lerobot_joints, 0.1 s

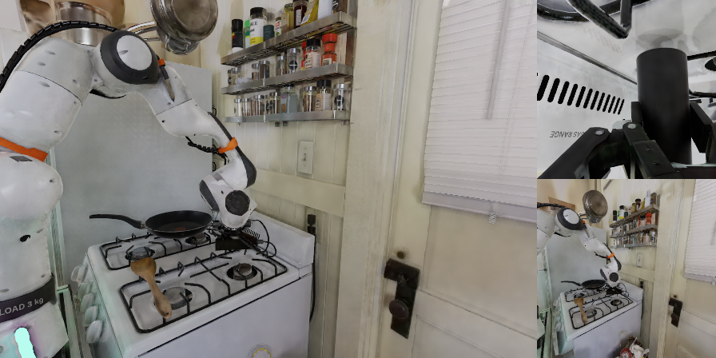R joints 26 30 -20 -126 109 126 -146, 595 196 88, 40 74 -54, -88 48 2, 38. Camera 76 -645 464, 63 75 -17, 77 -64 3
{"j1.pos": 26.0, "j2.pos": 30.2, "j3.pos": -20.3, "j4.pos": -125.6, "j5.pos": 109.0, "j6.pos": 126.3, "j7.pos": -145.9, "grip.pos": 44}

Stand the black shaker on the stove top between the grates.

{"j1.pos": 25.6, "j2.pos": 31.5, "j3.pos": -20.2, "j4.pos": -125.3, "j5.pos": 110.8, "j6.pos": 126.0, "j7.pos": -148.0, "grip.pos": 0}
